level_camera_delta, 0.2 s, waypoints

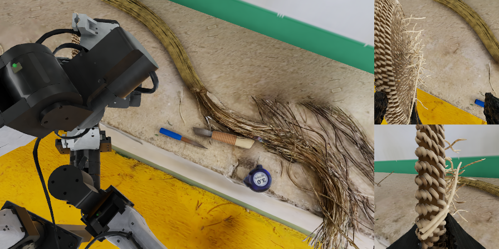R -212 587 240, -11 1 99, 97 21 11, 14. L -147 478 260, -12 76 63, 99 16 -1, 89. Camera 749, 0 94 33, 100 0 0

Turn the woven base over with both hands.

R501508504495500515486 L525495484503506501501
